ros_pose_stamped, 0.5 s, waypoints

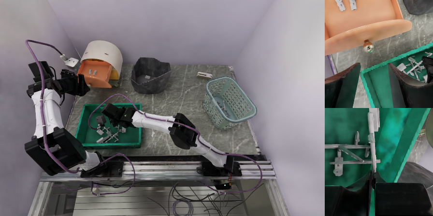R 309 234 69, 55 41 -73, 69 28 67, 6. L 355 396 243, 76 -28 -58, -34 -94 1, 49. Camera -125 37 852, 51 -4 -86, -1 -100 4
right_pose: {position: {x: 0.3091, y: 0.2342, z: 0.0688}, orientation: {x: 0.491, y: 0.790, z: 0.341, w: 0.134}}
right_gripper: {position: 0.0057}
left_pose: {position: {x: 0.3548, y: 0.3964, z: 0.2435}, orientation: {x: 0.876, y: -0.150, z: 0.450, w: 0.083}}
left_gripper: {position: 0.0494}

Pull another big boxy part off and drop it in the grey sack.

right_pose: {position: {x: 0.3058, y: 0.2125, z: 0.1798}, orientation: {x: 0.497, y: 0.717, z: 0.478, w: 0.104}}
right_gripper: {position: 0.0000}
left_pose: {position: {x: 0.3508, y: 0.3921, z: 0.2461}, orientation: {x: 0.884, y: -0.132, z: 0.437, w: 0.097}}
left_gripper: {position: 0.0497}
